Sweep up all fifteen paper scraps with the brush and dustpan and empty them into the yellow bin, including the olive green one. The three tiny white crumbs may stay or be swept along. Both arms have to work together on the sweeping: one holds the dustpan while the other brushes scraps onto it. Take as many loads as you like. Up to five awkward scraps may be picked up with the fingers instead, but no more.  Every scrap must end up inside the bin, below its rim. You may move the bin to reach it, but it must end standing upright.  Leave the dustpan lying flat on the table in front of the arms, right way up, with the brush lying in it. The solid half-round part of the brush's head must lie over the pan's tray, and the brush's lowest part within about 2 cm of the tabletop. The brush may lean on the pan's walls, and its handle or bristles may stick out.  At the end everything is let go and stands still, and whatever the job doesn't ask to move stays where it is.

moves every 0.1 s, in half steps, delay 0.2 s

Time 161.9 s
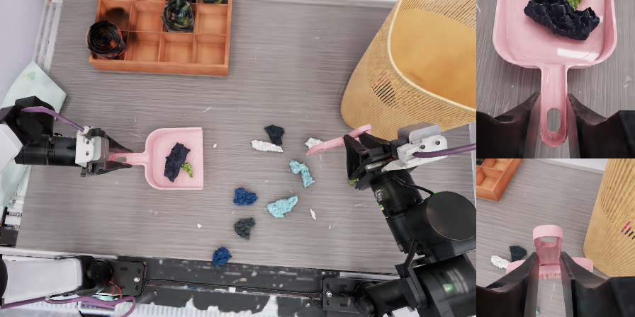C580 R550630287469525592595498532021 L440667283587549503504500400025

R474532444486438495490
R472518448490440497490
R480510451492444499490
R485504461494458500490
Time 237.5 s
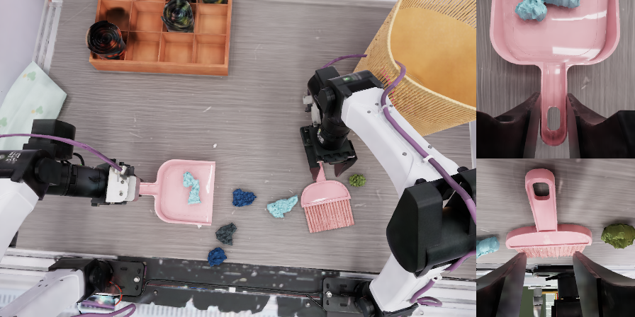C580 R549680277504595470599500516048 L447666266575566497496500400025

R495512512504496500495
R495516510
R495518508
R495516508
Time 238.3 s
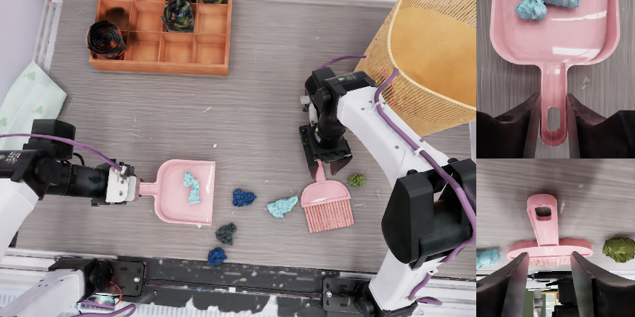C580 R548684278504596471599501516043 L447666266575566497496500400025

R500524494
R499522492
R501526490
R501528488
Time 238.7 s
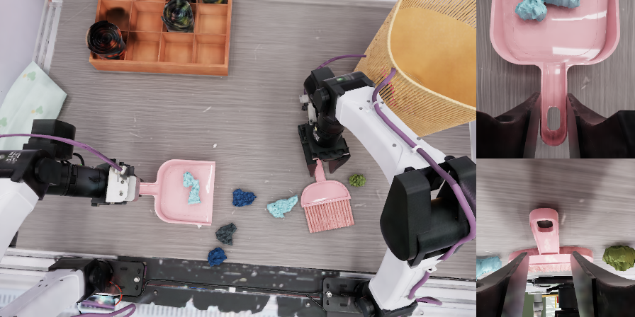C580 R548686279504596473599501516043 L447666266575566497496500400025

R501526488
R501526488
R501526490
R501526488
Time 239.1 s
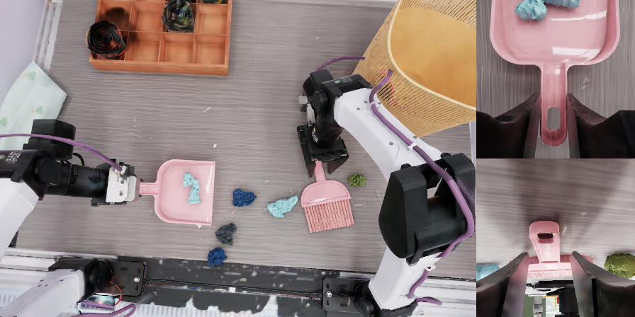C580 R548688279504596473599501516043 L447666266575566497496500400025

R500500500500500500500
hold
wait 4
R500500500500500500460
R500500500500500500460
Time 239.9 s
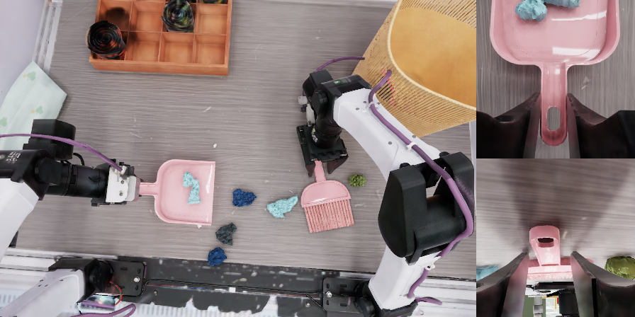C580 R548688280504596473599501516043 L447666266575566497496500400025

R500500500500500500470
R500500500500500500480
R500500500500500500480
R500500500500500500480
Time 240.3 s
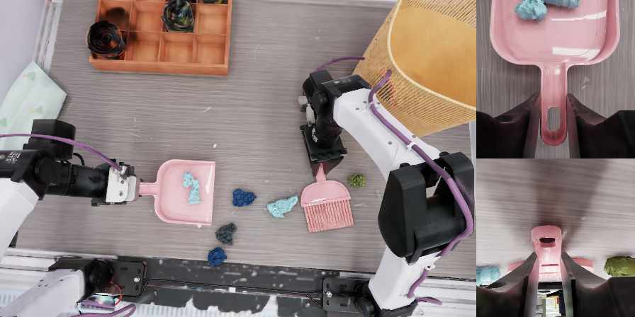C580 R548688280504596473599500516022 L447666266575566497496500400025

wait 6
R500470500
R500440500
R500420498
R493402488506496506490
R486390475513492509490
R482388467517490513490
R469390458523484518490
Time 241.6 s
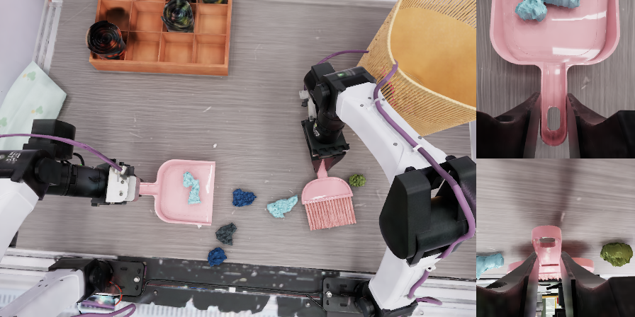C580 R548680281503597475599501516022 L447666266575566497496500400025

R460402447526482522490
R468432446517484517490
R462440449524482520490
R459446453528480524490
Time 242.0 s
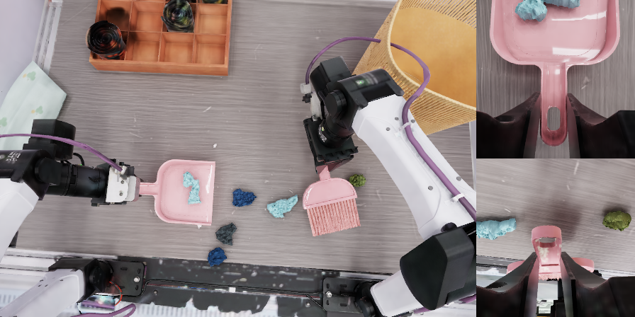C580 R543665276496599489597506524022 L447666266575566497496500400025

R452444447534478528490
R444434452540476533490
R441434458545476535490
R439442460545476535490
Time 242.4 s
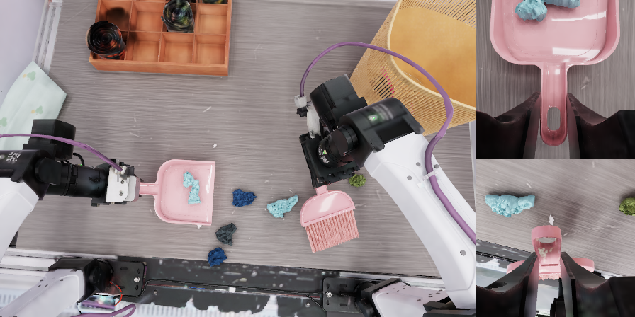C580 R538656268487599502593512534022 L447666266575566497496500400025

R439450460545476535490
R437452462543476535490
R435452467545478537490
R434452469545478537490
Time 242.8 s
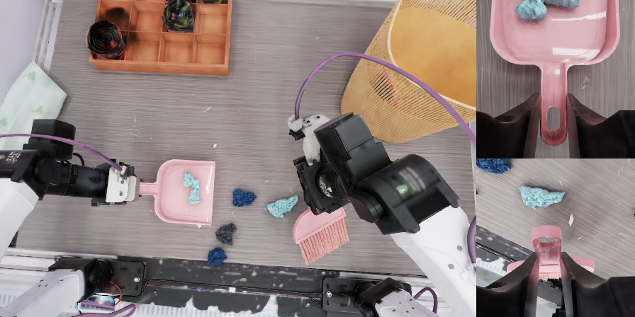C580 R531648260472594519586516548022 L447666266575566497496500400025

R434456469545480537490
R434456471545480539490
R434458475547482539490
R434458479547484541490
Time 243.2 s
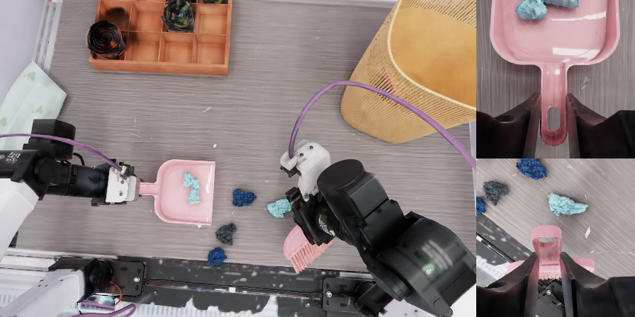C580 R524642252455584530575517563022 L447666266575566497496500400025

R432460481549486541490 L498498474500512496490
R433460483549486543490 L496494448499522492490
R433462485549488543490 L498498418500536496490
R433460487547488543490 L501502400498542498490
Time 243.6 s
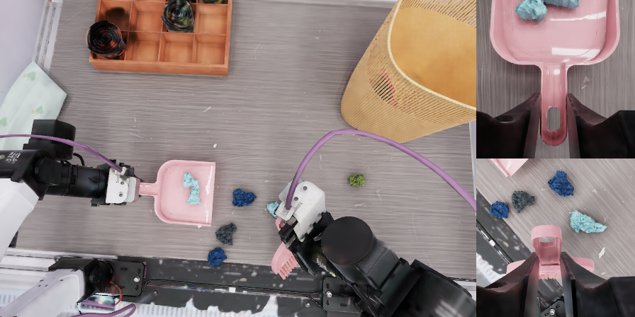C580 R517640244440570538564514576022 L447666264575566494492501400025

R444460498539496537490 L504500415498536500490
R442468496539496539490 L504516442498524506490
R439476490541494543490 L504532468499514510490
R432490477541492543490 L503544482499508510490
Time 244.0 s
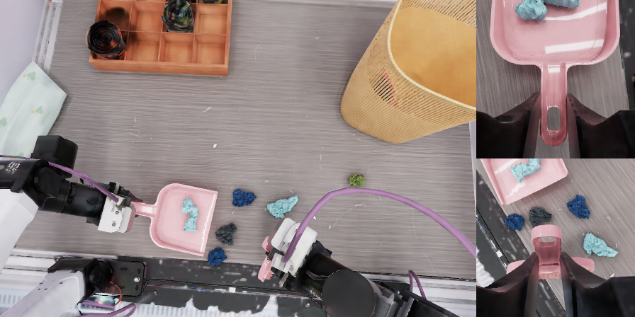C580 R511640239429556542555507583022 L447666253574566484477502403025

R434486475537492541490 L500544498501502508490
R437470487533498540490 L497536508502498506490
R452472505523504536490 L497530510
R469480514516508531490 L499526508
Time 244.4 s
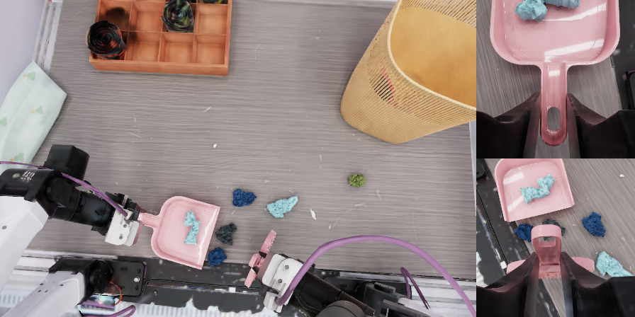C580 R504646232420543541545500589022 L447672250571568480472501404025

R479488518512508525490 L498524506
R483484513510506521490 L498518504
R483482509508504522490 L500516504
R485482509508504522490 L500512504
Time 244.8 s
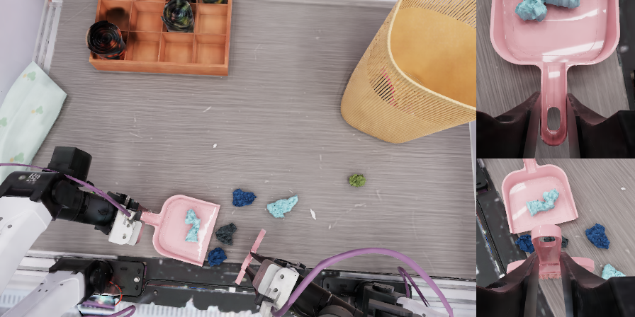C580 R502648232419538544547498588022 L447675250571568481473502404025

R486488507505504520490 L500514502
R486492507505504518490 L500514500
R486490507505502518490 L500514500
R486488505505502518490 L500512500
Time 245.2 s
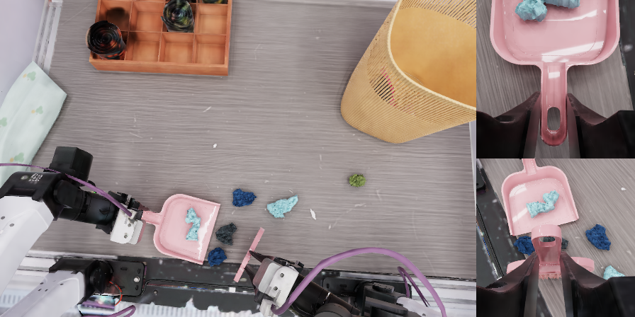C580 R502650233418537545548498588022 L447676251571568482473503404025

R486484505505502518490 L500510500
R486476505505502518490 L500508500
R486474505505502518490 L500508498
R488474505505502516490 L500508498
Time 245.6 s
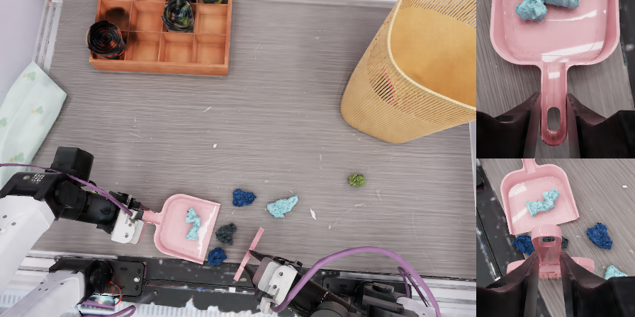C580 R501652233418536545548498588022 L447676251571568482473503404025

R488476505505502516490 L498506498
R488476505505502514490 L498504500
R490478503505502514490
R492480503503502510490
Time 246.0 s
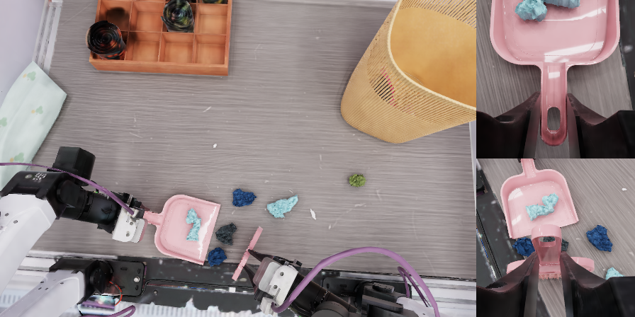C580 R501651233418534546548499588022 L448677251571568481474500404025

R494486502503500508490
R498494502
hold
hold
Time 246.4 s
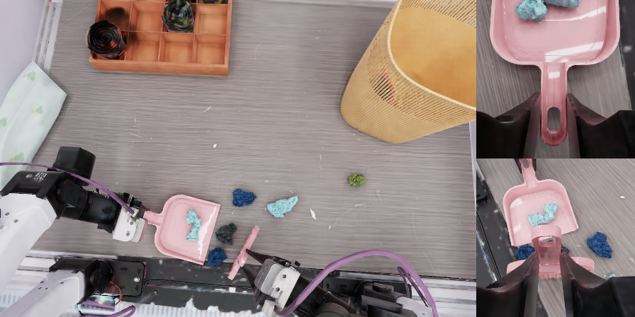C580 R500649234417529547549499587022 L448677251571568481474500404025

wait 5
R500504498
R500504498
R500504498
hold
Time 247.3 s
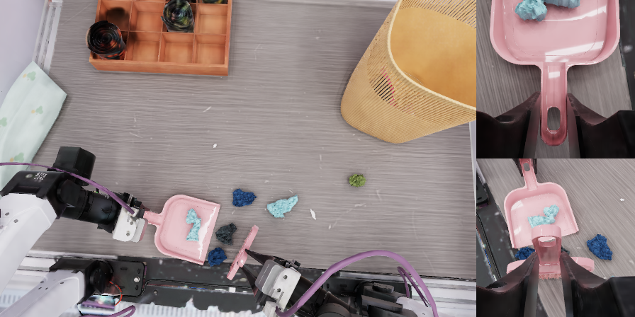C580 R500649233416529546548499588022 L447677251570568481474500404025

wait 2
R500508500
R500512500
R500516500
R500514500
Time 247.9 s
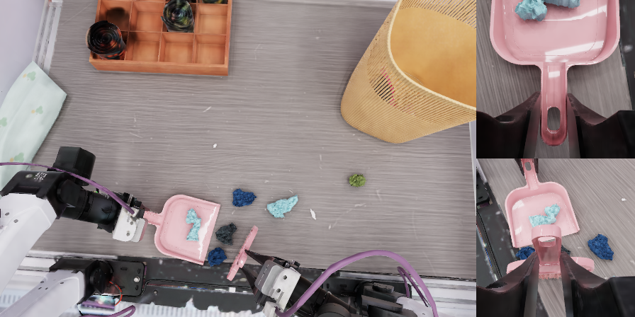C580 R500650233416529546548499588022 L447677251570568481474500404025

R498508502
R494504502500502504490
R494506502
R494510502
